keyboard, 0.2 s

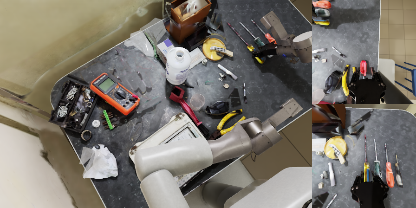R 413 949 487, -26 88 40, 83 0 55, 31. L 373 932 160, 34 90 25, 60 -1 -80, 43. Camera 985, -1 97 26, 100 1 0

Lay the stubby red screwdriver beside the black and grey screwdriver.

R> a1 r16 s15 q5 z11 L> a16 r18 s2
